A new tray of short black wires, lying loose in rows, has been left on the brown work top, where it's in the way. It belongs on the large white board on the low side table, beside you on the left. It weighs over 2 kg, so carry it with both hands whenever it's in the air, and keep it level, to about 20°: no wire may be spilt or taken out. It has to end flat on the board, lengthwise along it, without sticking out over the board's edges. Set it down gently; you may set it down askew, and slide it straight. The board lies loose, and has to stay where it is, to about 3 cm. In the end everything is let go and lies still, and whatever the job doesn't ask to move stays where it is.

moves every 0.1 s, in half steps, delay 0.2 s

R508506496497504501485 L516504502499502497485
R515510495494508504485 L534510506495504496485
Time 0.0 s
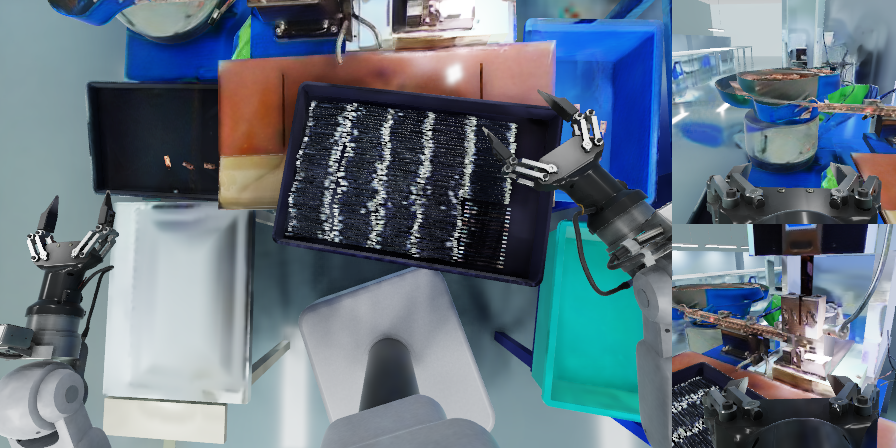C581 R538634298446527580583499556088e598646155 L375636271492529595600500508088e396643114

R522516491490514505474e510476474 L559514509494506493474e475474499
R528520489487518506482e516468470 L570514511495508492482e467466498
R530528483485520505474 L585526512491510490474
R534528483485522507483 L593528513489510489482
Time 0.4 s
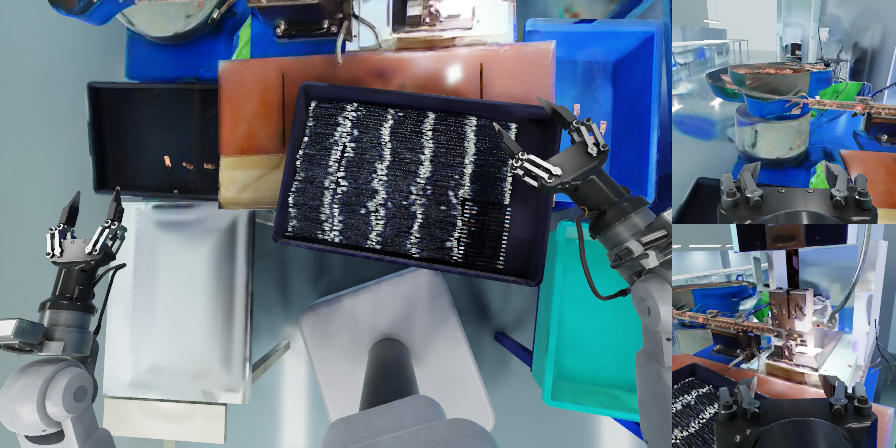C581 R542637297452531582587506548060e598645151 L384639272496533594600496505061e394641115

R537528482484524509482e491486467 L603522517490512488481e471488527
R541528481482526508490e514466469 L609522517490514486490e463480531
R540534479480524508494 L610528515487514489494
R540532479482526508500 L613530517488514487500
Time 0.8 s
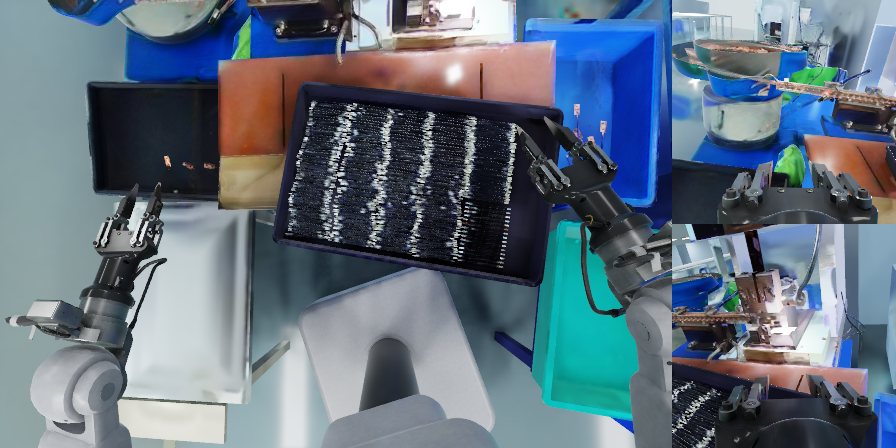C581 R549642295464537585593515533039e596642146 L400644275505539592599487500039e391640118

R542534479481526510500e517468483 L615522519490514486500e488514555
R537534480479524509500e523468489 L611524518488512485500e477500557
R539532482481524506500 L603524515489512489500
R536526484485522507500 L599522515492512488500
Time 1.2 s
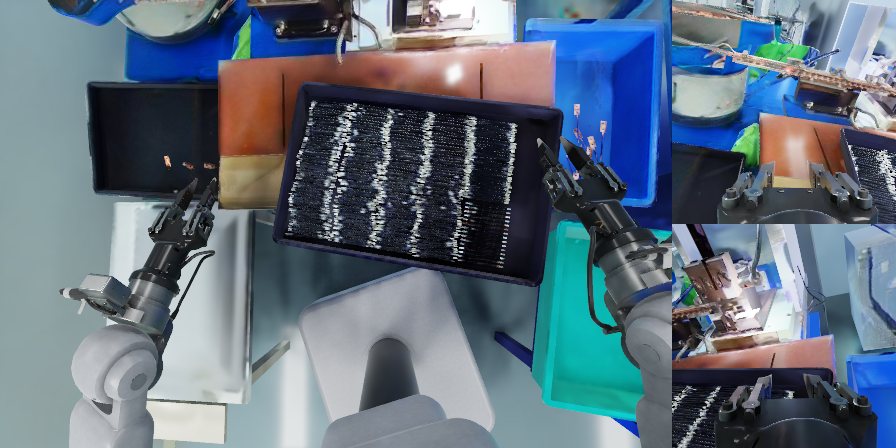C581 R559650290479549585596526509036e598637141 L425652278518547586597476493036e388643129

R529522485486520508500e509490499 L591520515492510488500e495508554
R528522487487520506500e520482503 L576522513491508490500e490502550
R521518489490514505500 L560516510494508493500
R514516490492510504500 L548514509496506494500
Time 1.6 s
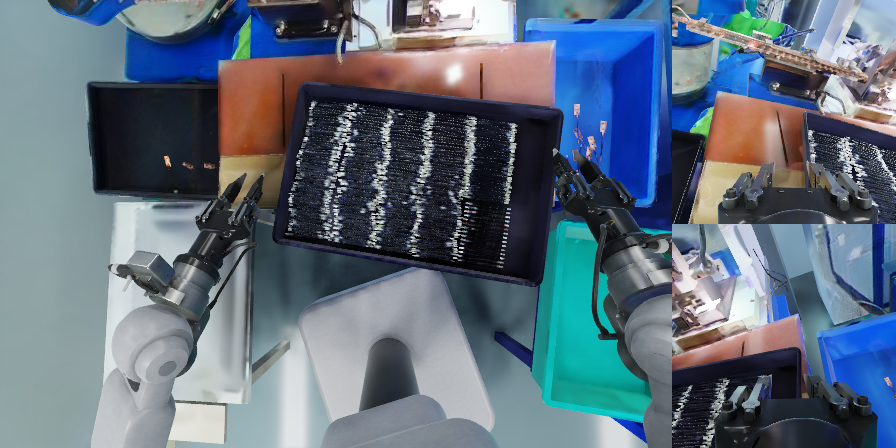C581 R566655287488556582595531493036e600635141 L441656281527551582594469489036e387644138

R510508495495506502500e520480503 L524508505e490492520
Re523476502 L508504501e484484509
L496502500
hold
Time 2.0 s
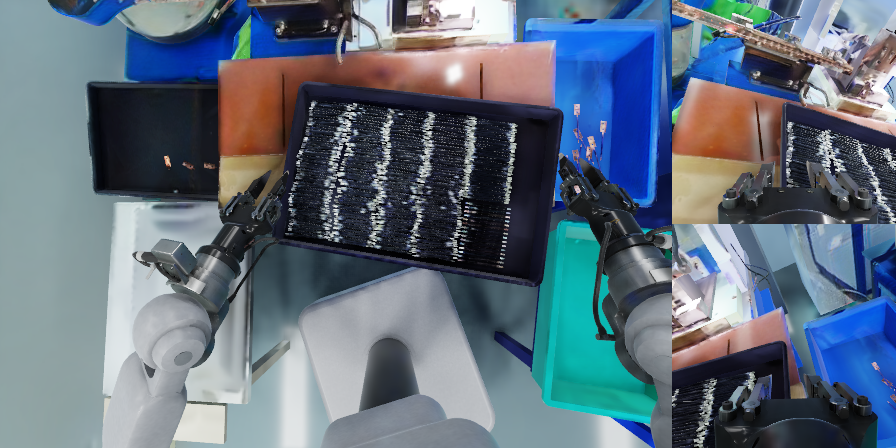C581 R568657286492560580593533485036e602633142 L449658282531552580593465486036e387645144

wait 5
R495510502 L502512501
R490520505 L504522501
R483532504e534466513 L508538501e478476501
R479538505502500501500e547456517 L513544500e473470503
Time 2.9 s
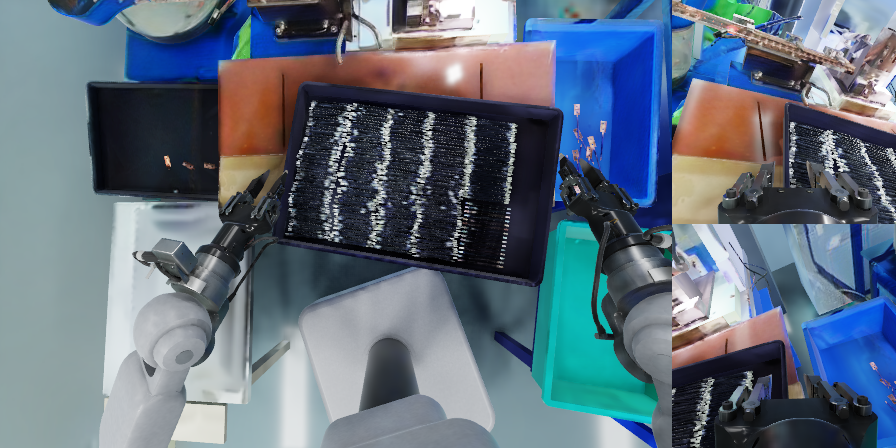C581 R568659286493560580593532485036e605631143 L449659282531552580593466486036e385643144

R481544499499498497493 L510542497497502501494
R484538498498498499493 L513532499500502500494
R489522502499500502491e520484514 L508520501500502500491e485482507
R490514503499500502495e522480515 L509518499498502499494e479476511
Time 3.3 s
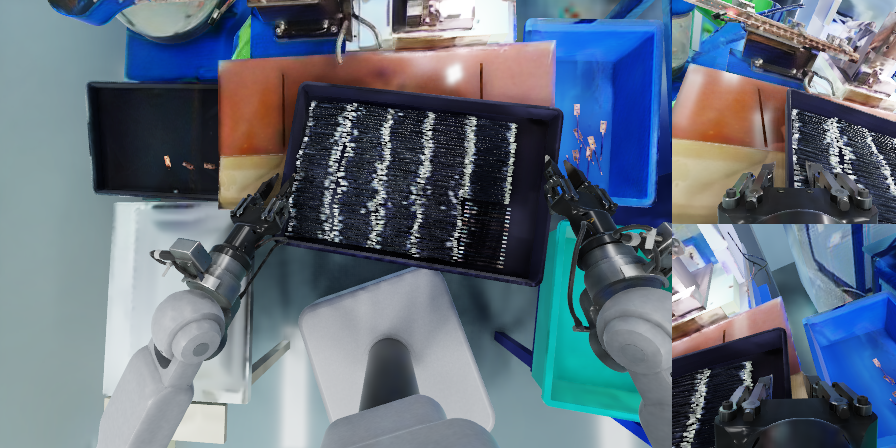C581 R565666287493559580594531485030e610626145 L450666283531551580593466486031e382640145

R496510499498498499472 L500506500499500502472
R497506497500498500474 L503504499500500500474
R498502499500498500485 L503498499500500500485
R498500499500500500494 L502498501500500500494
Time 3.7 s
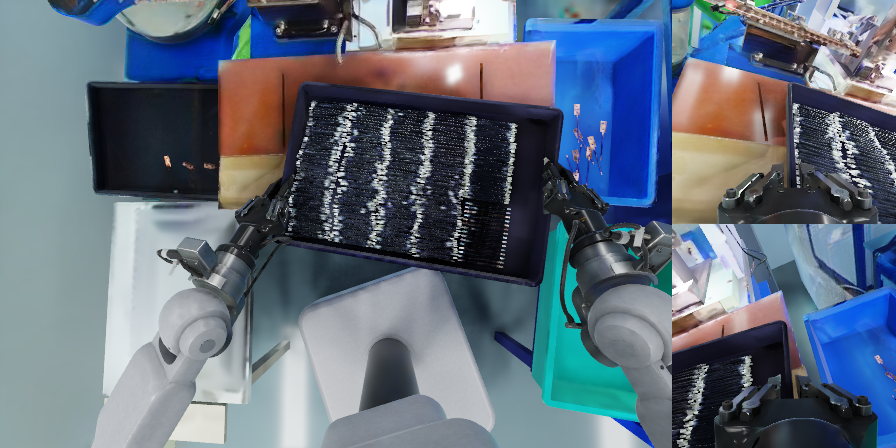C581 R564668288493559580594532485007e612624147 L452669282531552580593465486007e380638146

R498500499500500500494 L502498501500500500494
R498500499500500500494 L502498501500500500494
R498496499 L502494501
R498490499 L502488501
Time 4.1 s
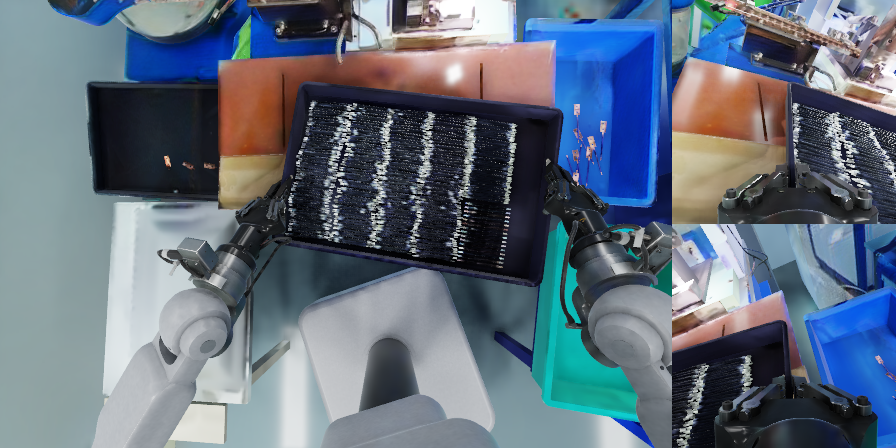C581 R564668288493559580594532485007e613624147 L452669282531552580593465486007e380637146

R498480499 L502478501503500499494e483478506
R497468501e511484504 L502466501e479472509
R498460506e515480506 L500458504
R498454510508500501494 L502452507508500501494
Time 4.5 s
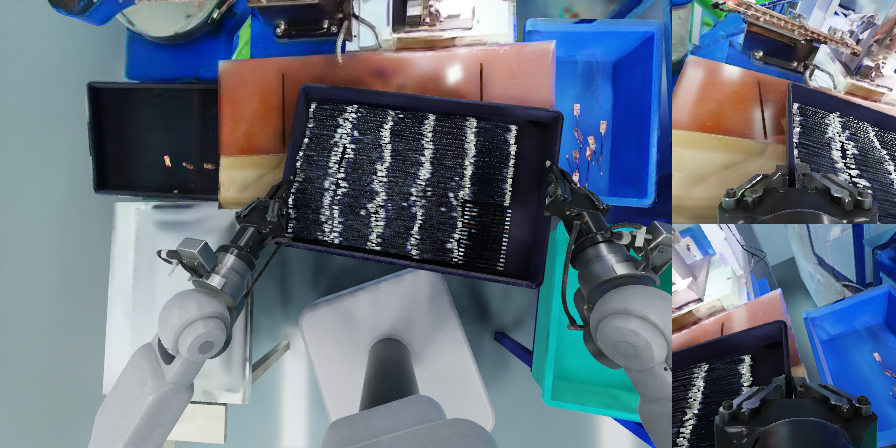C581 R564667287493561579593532484007e613624147 L452669282531553579593465487007e379636146

R498464510508500501494 L501460509508500501494
R497476507506500500494 L502470507506502500494e492488505
R499482508 L502476507e492490505
R499482508 L502478507
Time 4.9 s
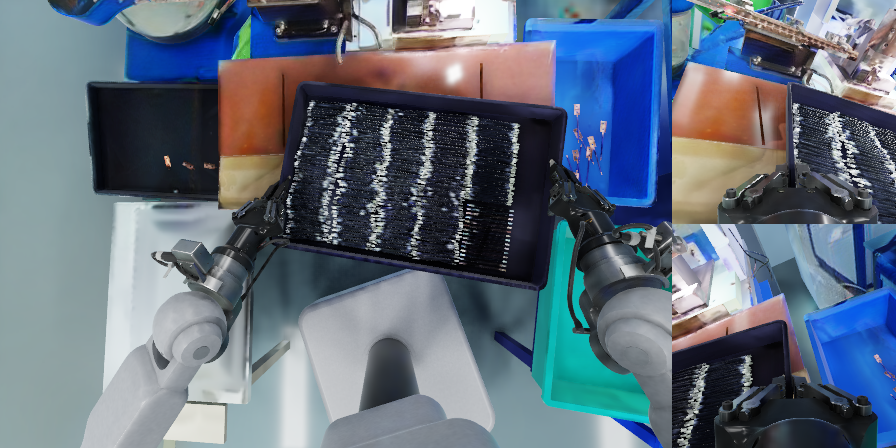C581 R564664286492561579593532485007e614622148 L451665281531553579593466487007e377634147

R499482508 L504478508
R499482508 L504478508
R499484508 L504482508
R500490506 L503486503
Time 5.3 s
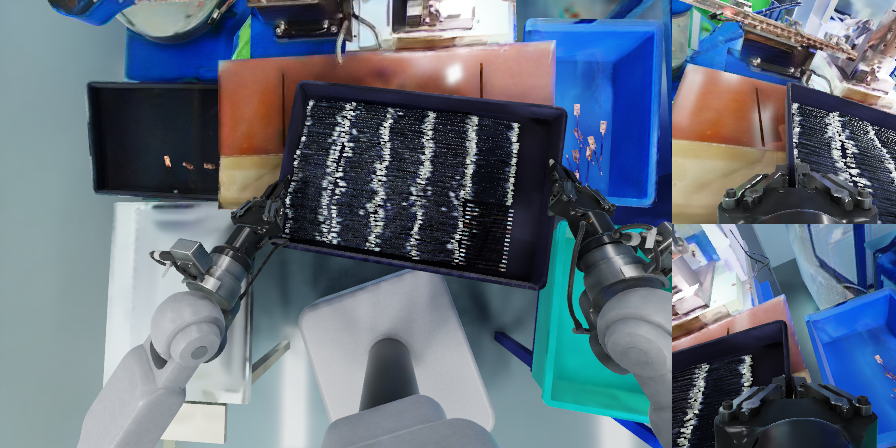C581 R564663287492560580593532485007e614622148 L451664282531553579593466486007e377633147

R501494503 L504492501
L504494501
hold
hold
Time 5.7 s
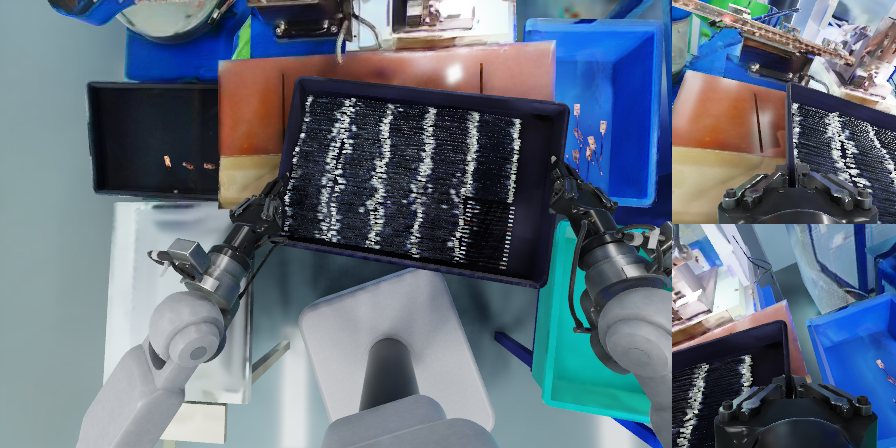C581 R564661287492559580593532485007e614622148 L451663282531551580593466486007e377633148

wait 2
R496502500 L497500497500498500494
R490502503500498500494 L492500493
R476500506500494500494 L480502484500494500494
R467500509500492500494e522494534 L472504479498492499494
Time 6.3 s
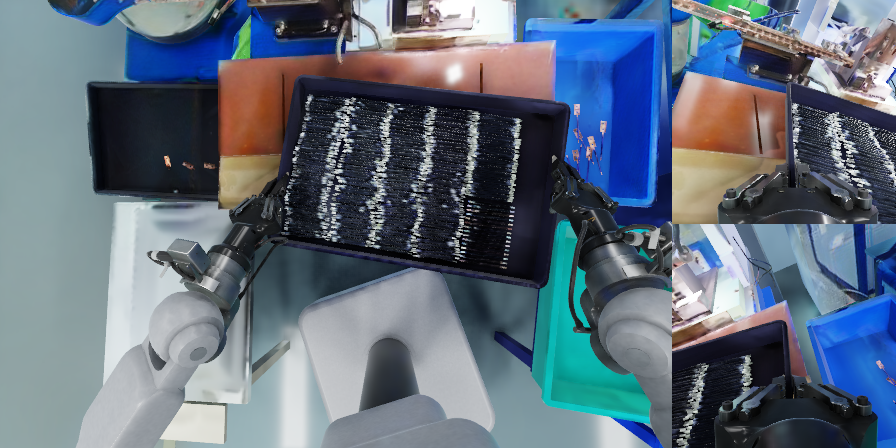C581 R564661288492559581594532486007e615622149 L451662282531551580593466486007e376632146

R453502512500488500494e526494546 L459504468498490499494e479456460
R441504514499486502494 L450504462500488500494e478446451
R427504513499484502494 L439506452499484502494
R418502514500482500494 L431508444497482501494
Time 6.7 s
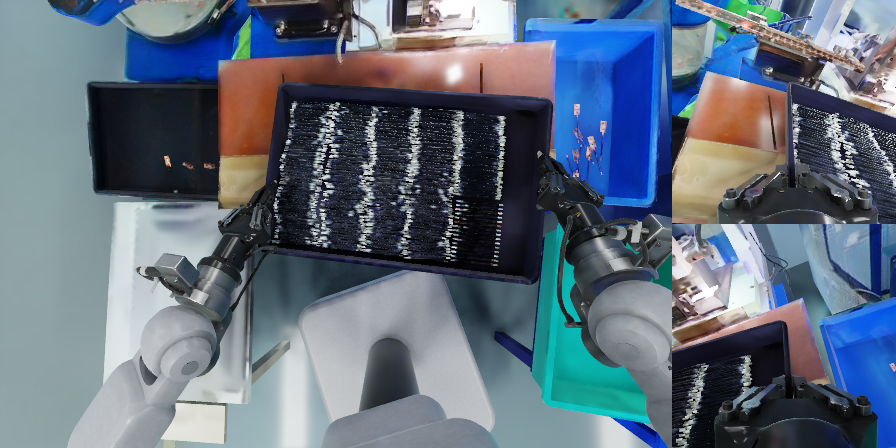C581 R557661290488558580594532491007e618621155 L445662278526550582593465491007e374626141

R401500514500480500494 L420504434497480501494
R391498513499478502494 L413504429499480502494
R385498506499478502494 L412504427499480502494
R384498502500478500494 L413506425497482501494
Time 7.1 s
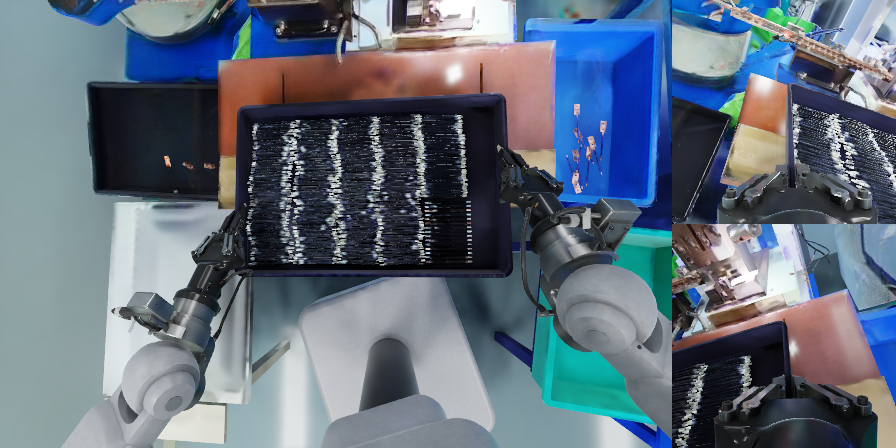C581 R537661293476558578595532505007e621625174 L428661265514550585594465505007e369605128

R382498495499480502494 L412506422497482501494
R381496492499480502494 L412506420497482503494
R380496485498480499494 L414508417495484502494
R379494481500480500494 L414506417495484502494
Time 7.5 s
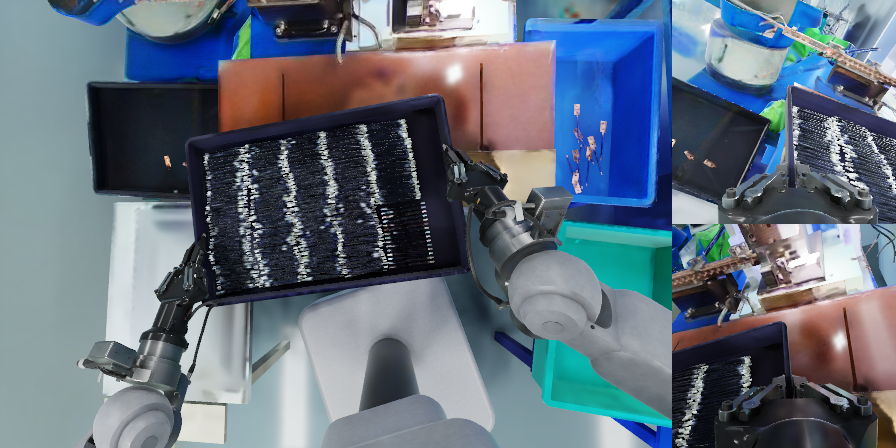C581 R515661293466559574593532517007e617633193 L410660251502549587592464518007e369573122

R379492474501482503494 L412506416497486503494
R381492471499482502494 L415506413497486503494
R379492464499482502494e423546569 L414504410497486503494
R381490460499482502494e425534570 L416500411497486503494
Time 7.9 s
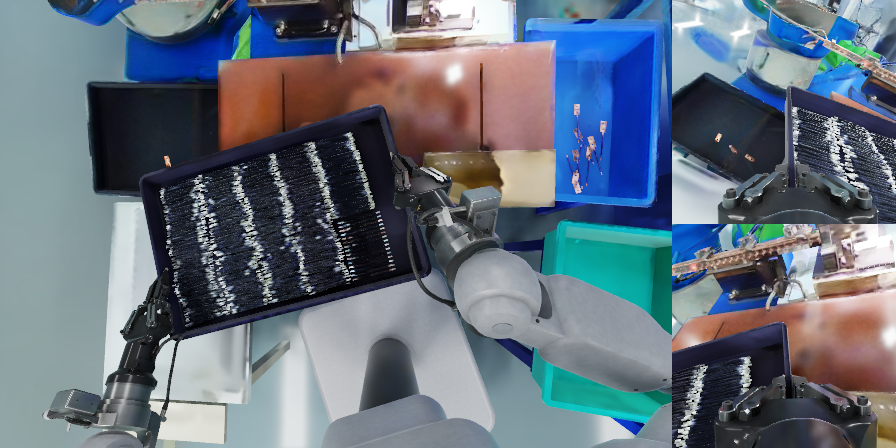C581 R496660290460559570591531526007e605645205 L395660237494550586589464527007e374550124

R383490454499482502494 L419500408497488503494
R383490452499482502494 L420500404497488503494e541466460
R385492447499482502494 L424502401497486501494e540476449
R388492446499482502494e420516549 L426498400499486502494
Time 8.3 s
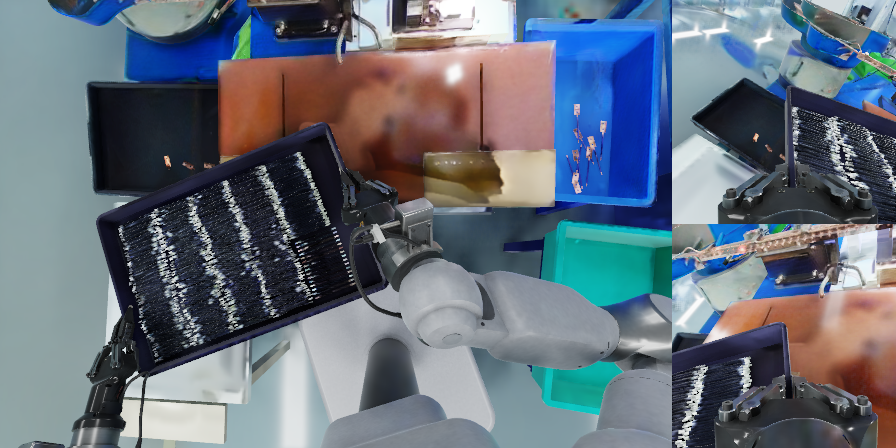C581 R471659282452559565588532536007e587655217 L378659218484551585586465537007e383537123

R391494442499482502494e425508551 L431498398499486504494
R392496441500480500493 L435498395499486504494e537486458
R394500435500480500493 L438502392497484501494e541494447
R395500433499480502493 L440502390499484502494
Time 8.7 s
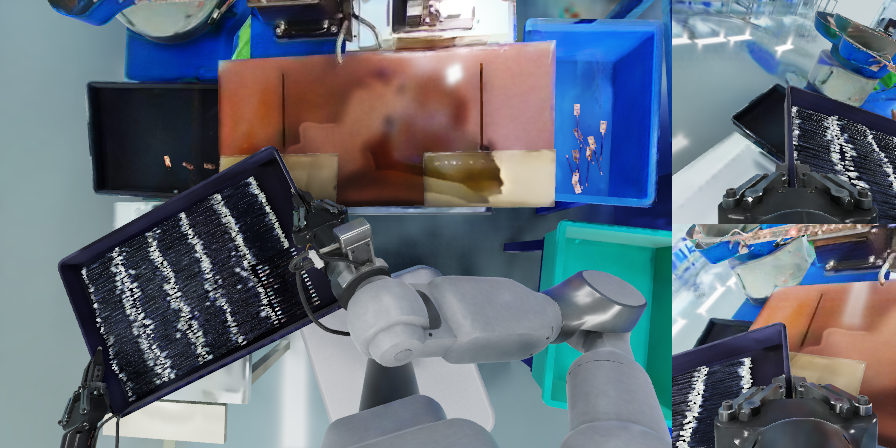C581 R454658274446559561584532543007e573658224 L366659201476551583582465545007e389533116

R395504431499480502493e428496537 L446506388497484501494
R396508429500480500493e430488544 L449508385497484503494e535504453
R399512428501478498493 L453516384497484501494e537514441
R399518428500478500493 L458520384499482502494
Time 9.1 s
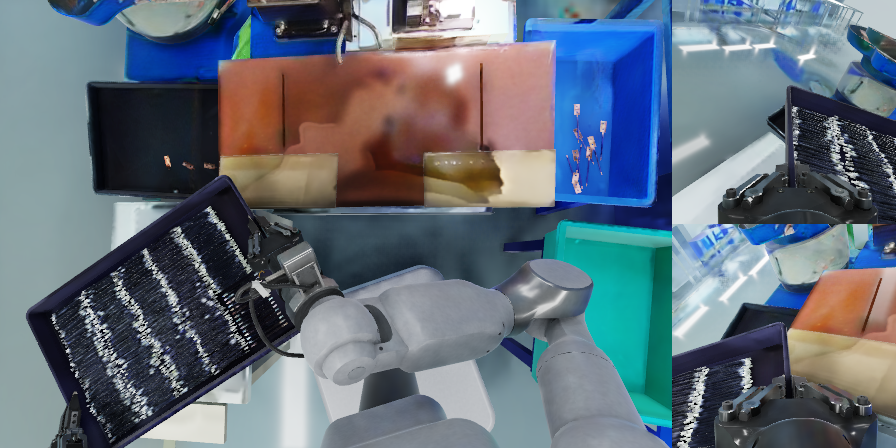C581 R432659261439558553578533554007e556660229 L355660178466551579576465555007e395533107

R402534430500476500493e447488523 L465534387499482502494
R406546431500476500493e453484528 L472546387497482501494e517540449
R417566443501476498493 L486568401496482500494e513558441
R421578449500476500494 L493580410497480501494
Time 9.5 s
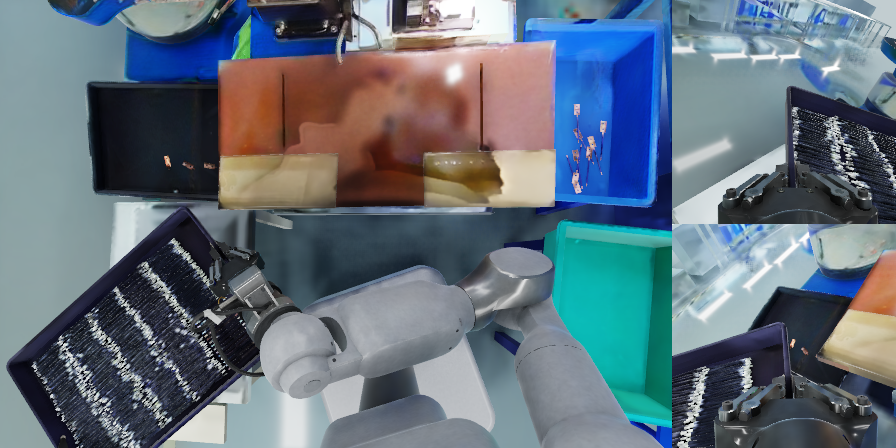C581 R416664251433558546571533562007e547659233 L348665159457550575569465563007e398538099

R440596465498478499494 L508598433498482499494
R452606474498480499494e498494510 L516608444498484499494e521602433
R467614486501482498494e505494510 L526612465500486500494e544614422
R474614495501484498494 L531614475500486500494
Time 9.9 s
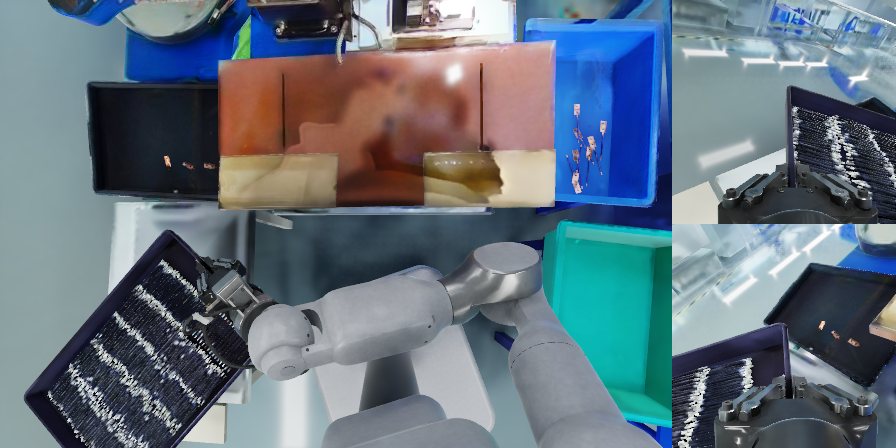C581 R402681244427558536562533572007e544658235 L348681145447551568560466572007e399554089

R484614503499486497494 L532612488500488500494
R488608504499486497494 L533606493500490500494e548616458
R490598503501488498494 L529598496500492500494e554608465
R493592502500490500494e494508487 L527592497500492500494
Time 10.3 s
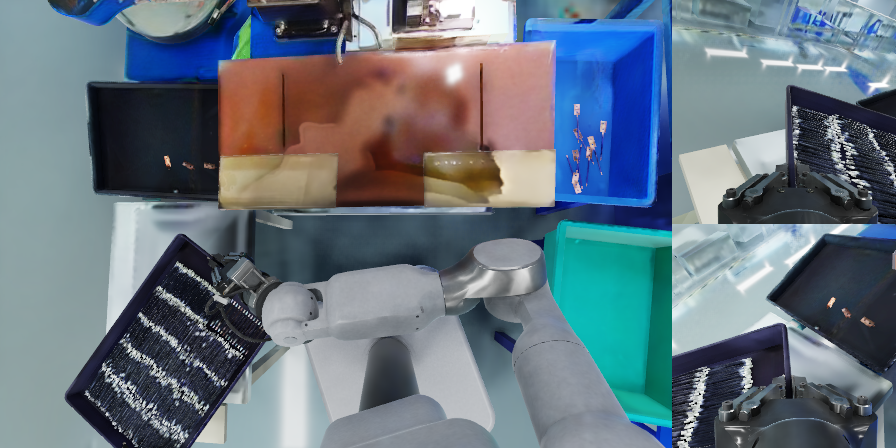C581 R398703246424558529555533577007e545657236 L353704141441551563553466578007e406576077

R494580500498492499494e491510484 L520582497500494500494
R494574493498494499494 L517576496e561584484
R491558490 L509564493497498501494e575574483
R492552486 L507556488
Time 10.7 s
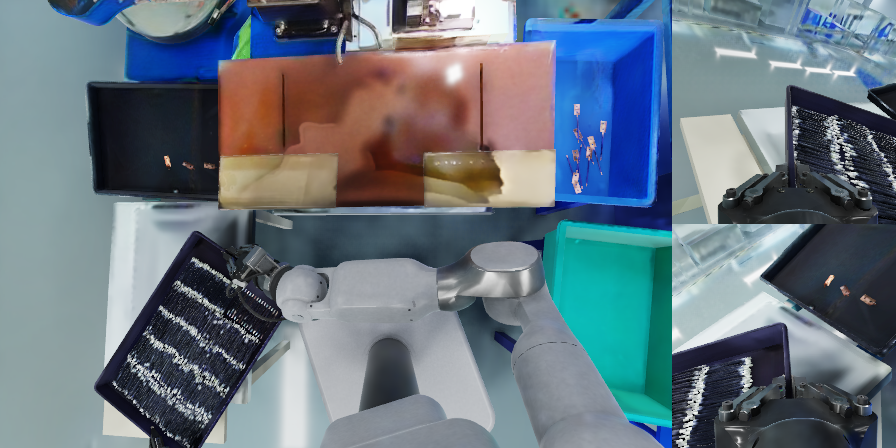C581 R398722250423558526551532580007e545658234 L358722143439551561550465579008e415597073

R491538484 L502544490
R493532485 L504540489e550544497
R494522483 L507528488e562536493
R490512481 L503518486
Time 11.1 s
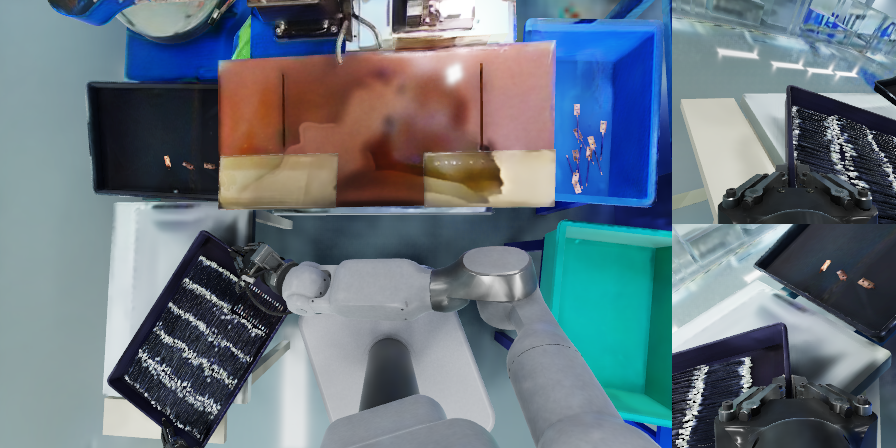C581 R398730250423558526551532580007e543659232 L359730143438550560549465580007e423607072

R487500484 L500508489
R489498483 L502506490e516504497
R491496484 L504504489e516502497
R491496484 L505504487
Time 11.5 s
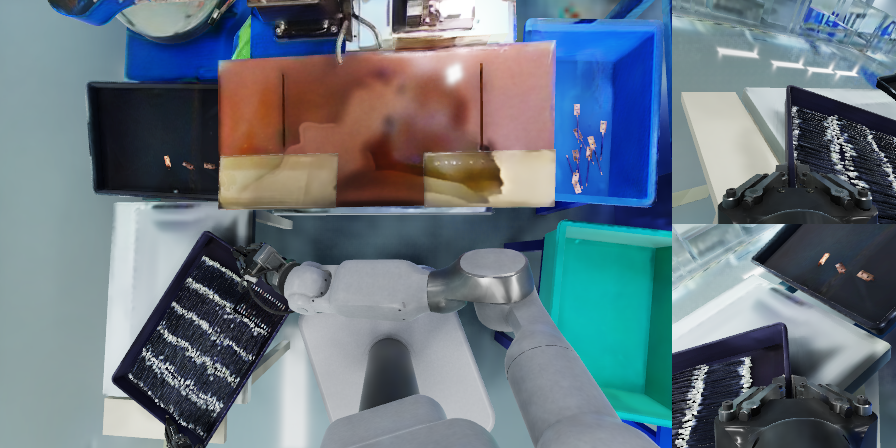C581 R398733250423559525551532580007e542659232 L359733143438550560549465580007e430612071

R491496484 L505504487
R491496484 L506506489
R492496488 L505504493
R495496492 L506502496
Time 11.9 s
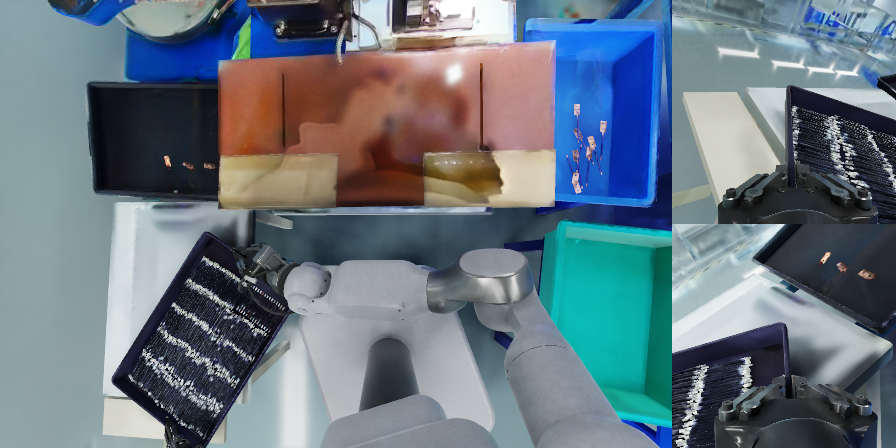C581 R398733249423559525550532580007e542659232 L359733142438551560549466580007e431612071

R496498494 L505502498
R498498495 L504502501
R497496497 L504502501
R497498497 L503500503
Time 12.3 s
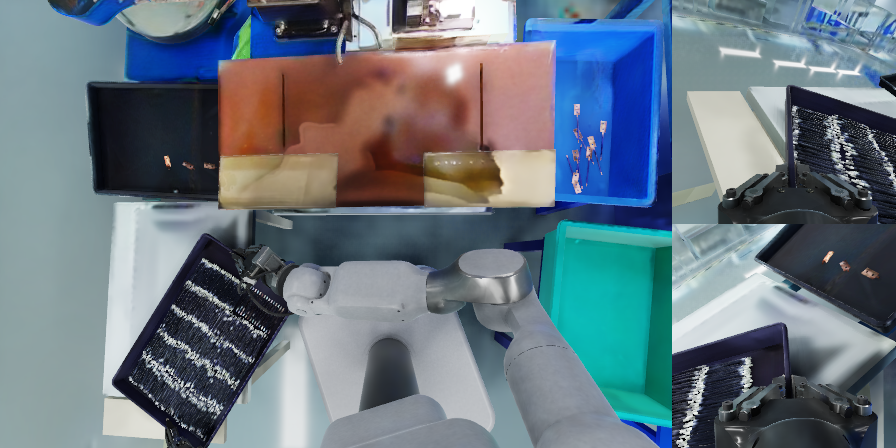C581 R398733248423559524550532581007e541659232 L359733141438551559549466581007e432612071

R497498497
R499498497
R499498497
R499498497
R499498497
R497498497
R497498497
R499498497
R499502497 L501502503
R499508497 L501502503
R499510497 L503502503e535514498
R501512498 L502502505e543516499
R501510498 L499498504
R499506497 L496496505
